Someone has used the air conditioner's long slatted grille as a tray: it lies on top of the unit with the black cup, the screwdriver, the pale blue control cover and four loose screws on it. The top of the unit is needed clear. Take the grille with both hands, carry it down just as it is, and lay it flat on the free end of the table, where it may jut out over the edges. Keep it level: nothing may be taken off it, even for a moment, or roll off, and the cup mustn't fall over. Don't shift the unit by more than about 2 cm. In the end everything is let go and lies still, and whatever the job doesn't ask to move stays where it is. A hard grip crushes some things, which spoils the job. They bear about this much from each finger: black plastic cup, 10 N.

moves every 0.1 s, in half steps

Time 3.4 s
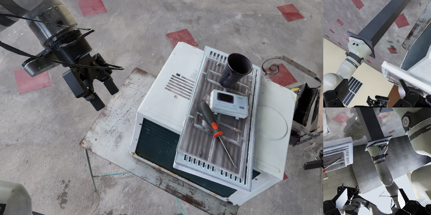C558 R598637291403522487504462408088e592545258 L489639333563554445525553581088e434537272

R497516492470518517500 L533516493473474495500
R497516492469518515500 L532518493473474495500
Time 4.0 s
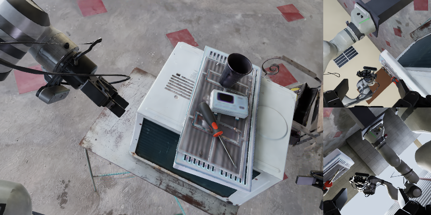C558 R596643289400503501497432427088e599551266 L499644331581534452507576565088e434538279

R491522499469518513500 L535522496473474497500
R492522501469518513500 L539522497471474495500
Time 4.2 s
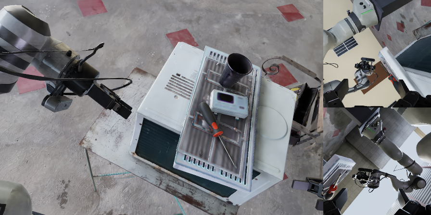C558 R595645288400499508496424436088e601553268 L502646330586528457502582557088e434538282

R490524501467518514500 L539524497471474495500
R488528502467518514500 L539526497473474495500
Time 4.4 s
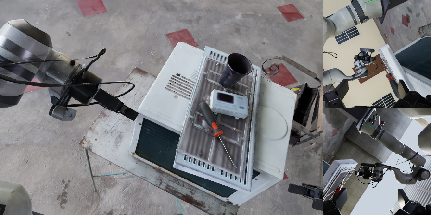C558 R594648288401495514496416446088e603554269 L506649330590522462499588548088e434539285

R485530505467518514500 L541526496473474495500
R486532507469518513500 L541526496473474495500
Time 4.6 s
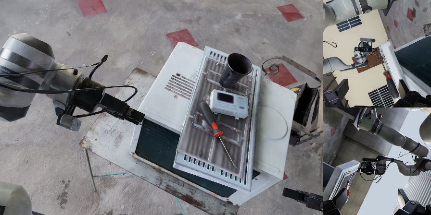C558 R593651289403492521498410457088e604556271 L510651329594516469497592538088e434539287

R484532510468518511500 L542528498471474497500
R482536510466518512500 L542528500471474497500
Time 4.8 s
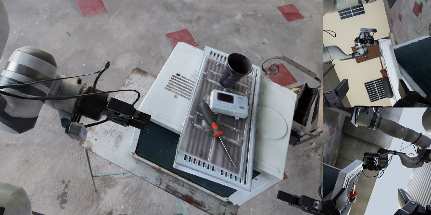C558 R591655290405491529499405468088e605558273 L514654329596512476495596528088e435540291

R482538515466520512500 L545530497473474495500
R480538515470518511500 L542530498475474494500
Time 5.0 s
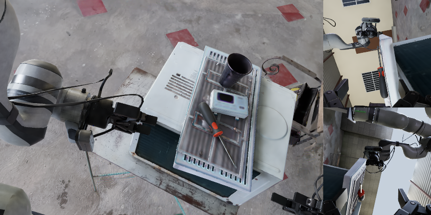C558 R590658291407491536502402480088e606560274 L518657329598508484495598517088e437541294

R484526510481510507500 L528522501484484497500
R486518509485508505500 L522514501489488500500
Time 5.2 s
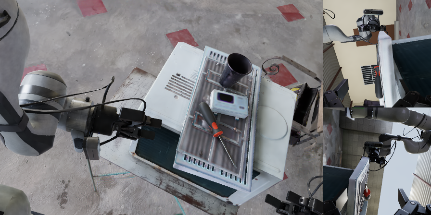C558 R588661291409491540503401485088e606561275 L521659328599507489495599513088e438543297

R491518512485508505500 L520512503487488498500
R489522510485510505500 L523516498487488498500
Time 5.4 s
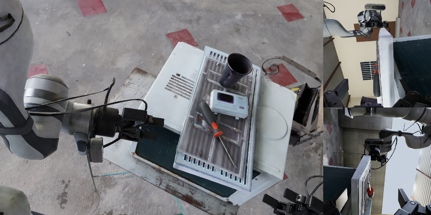C558 R587663293410491544505401491088e606561276 L523660329600506493495600507088e439543298

R489520506489506504500 L518516498491492499500
R494512506492502503500 L510506503496494499500
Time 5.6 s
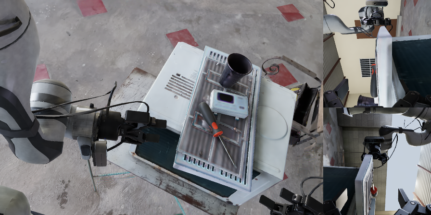C558 R586664293411492545507400495088e607562277 L524662329600505496495600504088e439544300

R494508506494502502500 L509506501496494499500
R494510506492504503500 L513508500493494498500
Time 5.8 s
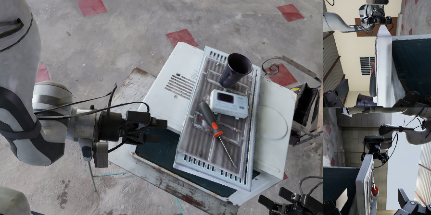C558 R586665294411492546507400496088e606562277 L525662329600505497495600503088e440544300

R492514507492506503500 L515510499493494498500
R491514505492506503500 L513510500493494498500
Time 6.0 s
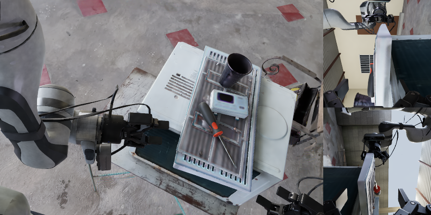C558 R585666294413492548508400500088e607563278 L526663329600504500496600499088e440545302

R493510505494502502500 L509506501496496499500
R497504503 L504502501
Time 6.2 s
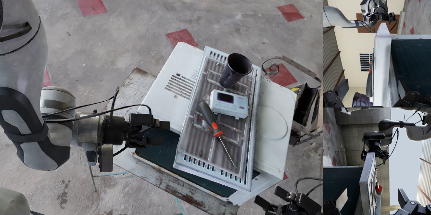C558 R585667294413493549509400501088e607563278 L527664329600504501496600498088e441545303

hold
hold
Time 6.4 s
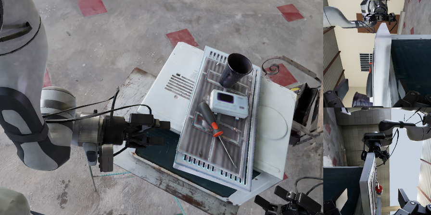C558 R585667295413493549509400501088e606563279 L527664329600504501496600498088e441545303

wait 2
R493506505500502500494 L509506501500498500495
R486512509502502499494 L517510500500496500495
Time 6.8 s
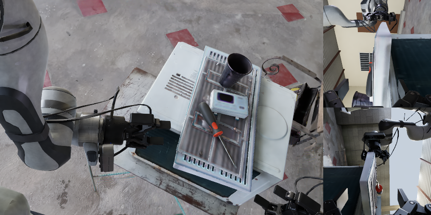C558 R585667295413493549509400501087e606563279 L527664329600504501496600497087e441546303

R472518516504504499483 L535518496503496501486
R467522520504504501487 L544522497503494501491
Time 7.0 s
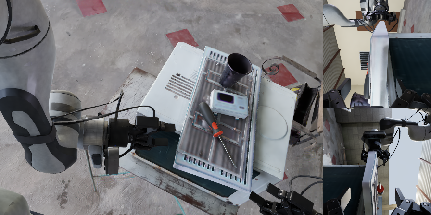C558 R581669297414492551509400499074e606564280 L531666329600504503496600498077e443547305

R477514512503502501490 L530514500503496501492
R481510511502502499485 L525508500503496501490
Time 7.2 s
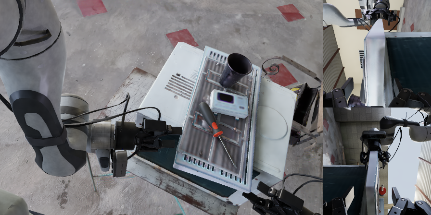C558 R579671298414491551509400499068e606565281 L534667329600504505496600499073e445548306

R484504514504504499485 L522504501503496501489
R476504517504504499489 L531506498503496501491
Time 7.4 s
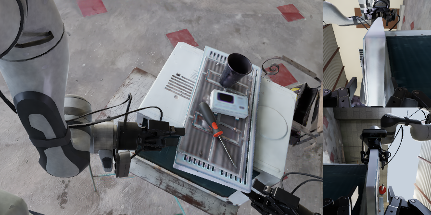C558 R577671300415491552509400497055e606565282 L537667329600504506496600499062e446548306

R479504512502502499491 L525506498501498502493
R486502509502500499492 L516502503500498500493
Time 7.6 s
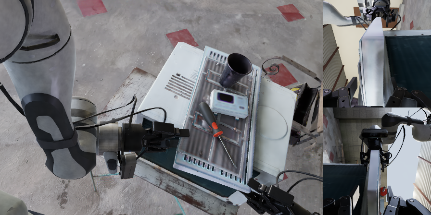C558 R575671301416491553509400497049e605565282 L539668329600505507495600500058e447549307

R493498505502500499460 L507500502500498500460
R496500501500500500460 L506500498500498500460
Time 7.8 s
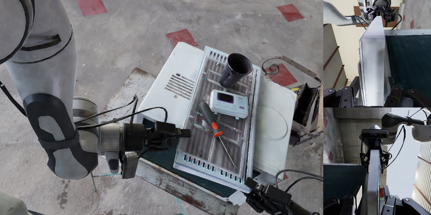C558 R575671301416490553509400496037e605565282 L540668329600505508495600499048e447549307

R500500500500500500460 L501502497500500500460
R500500500500500500468 L499502498500500500460
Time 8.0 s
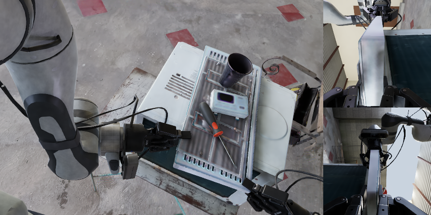C558 R575671301416490553509401496022e605565282 L540668329600505508495600499036e447549307

R500500500500500500478 L500500500500500500464
R500502500499500498479 L500500500500500500464
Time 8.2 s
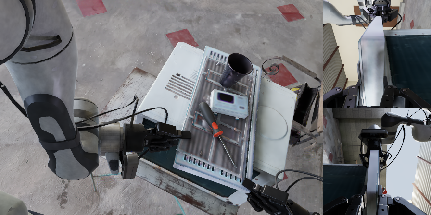C558 R575671301416490553510401496021e605565282 L540668329600505508495600499036e447549307

R500502500499500498479 L499500498500500500464
R500502500499500498479
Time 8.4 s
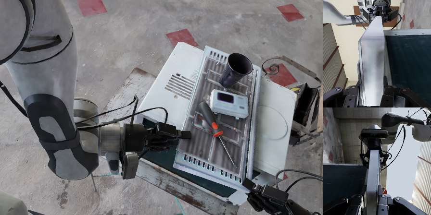C558 R575671301416490553509400496021e605565282 L540668329600505508495600499036e447549307

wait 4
R500498500
R500496500501500497490 L500498500501500497490
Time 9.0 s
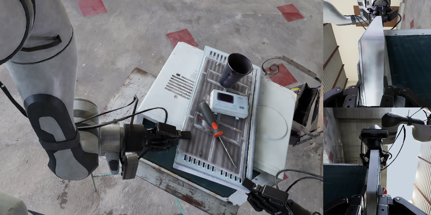C558 R575671301415490553509400496021e605565282 L540668329600505508495600499036e447549307

R500490500502500495490 L500494500502500495490
R500484500502500493490 L500490500502500493490
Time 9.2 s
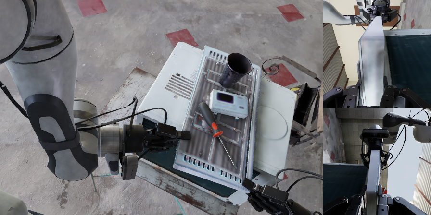C558 R575671301415492552506400496021e604563281 L540668328600503508497600500036e447549308

R500484500 L501490502502502495490
R501484502501502497490 L501490502502502495490
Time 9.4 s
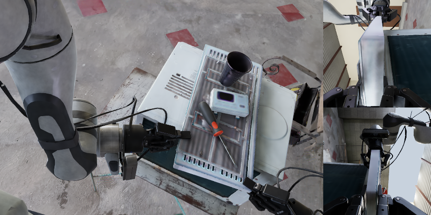C558 R575669301415494552505400496021e602561279 L540667328600502508498600500036e447550308

R501486502503500497490 L501492502502500495490
R501488502 L501492502
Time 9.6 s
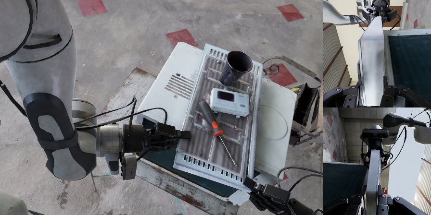C558 R575669301415495552503400496021e602560278 L540667328600501508499600501036e447550309

R501490502 L501494502
R500494500 L503496501
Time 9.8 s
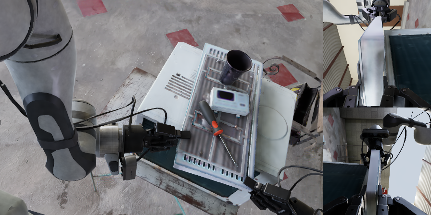C558 R575668301415495552503400496021e601559277 L540667328600500508500600501036e447550309

R500496500 L503496501
R500496500 L503496501
R500496500 L503496501
R500496500 L503496501
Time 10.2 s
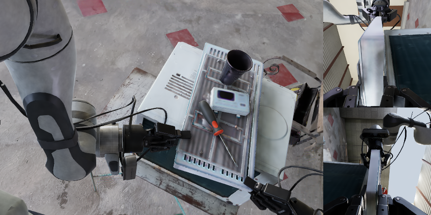C558 R575668301415495552503400495021e601559277 L540666328600500508500600501036e447550309

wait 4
R496494501 L496496501
R491492503 L491494503
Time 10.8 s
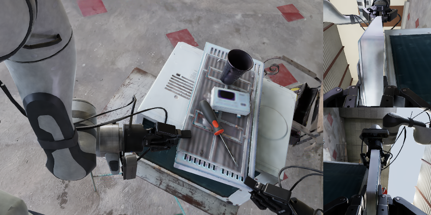C558 R575668301415495552503400495021e601559277 L540666329600500508500600501036e447550309

R477486508 L477488508
R465482510 L466484512
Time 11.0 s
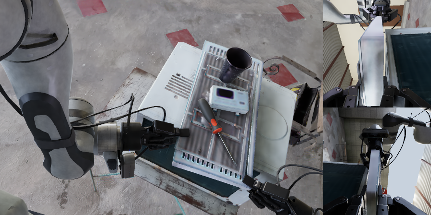C558 R572667302415494552503400494021e600557276 L537664330600500508500600501036e445548307

R454478514 L454480514
R448476516 L448478516
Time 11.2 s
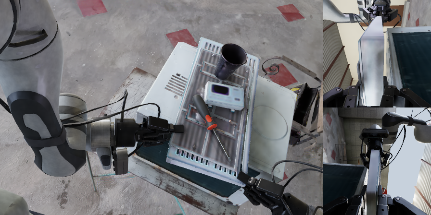C558 R569665303415494552503400494021e597555275 L534663331600500508500600501036e444547305

R438478522 L437480520
R430480525 L430482523
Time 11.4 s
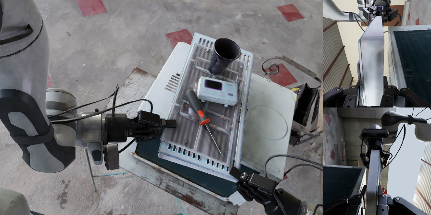C558 R564663305415494552503400494021e594551271 L529660333600500508500600501036e441545302

R455490516 L454492514
R457494515 L456496513
